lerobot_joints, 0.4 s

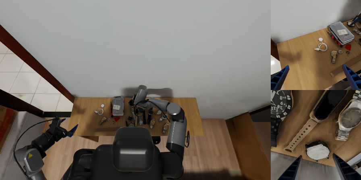R joints -86 -38 89 -79 106 -52 -52, 490 -23 31, 30 17 -94, -51 86 0, 59. L joints 34 39 69 -129 -71 -81 -57, 239 402 256, 74 -34 -58, -39 -92 4, 101. Camera 42 -38 1143, 45 0 -89, 0 -100 0
{"right_j1.pos": -85.8, "right_j2.pos": -38.1, "right_j3.pos": 88.9, "right_j4.pos": -78.9, "right_j5.pos": 106.4, "right_j6.pos": -51.9, "right_j7.pos": -51.9, "right_grip.pos": 59, "left_j1.pos": 34.4, "left_j2.pos": 39.4, "left_j3.pos": 69.2, "left_j4.pos": -129.3, "left_j5.pos": -71.4, "left_j6.pos": -81.1, "left_j7.pos": -57.1, "left_grip.pos": 100}

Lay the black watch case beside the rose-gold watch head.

{"right_j1.pos": -84.5, "right_j2.pos": -36.9, "right_j3.pos": 89.3, "right_j4.pos": -76.8, "right_j5.pos": 106.2, "right_j6.pos": -50.7, "right_j7.pos": -53.9, "right_grip.pos": 59, "left_j1.pos": 34.4, "left_j2.pos": 39.4, "left_j3.pos": 69.2, "left_j4.pos": -129.3, "left_j5.pos": -71.4, "left_j6.pos": -81.1, "left_j7.pos": -57.1, "left_grip.pos": 100}
